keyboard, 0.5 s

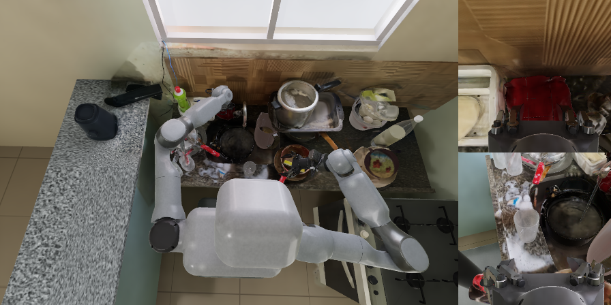R 251 1031 315, -58 79 17, 28 0 96, 88. L -30 1140 713, 2 93 38, 100 0 -4, 55. Camera 1197, 0 94 35, 100 1 0

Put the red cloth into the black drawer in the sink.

L> f15 w1
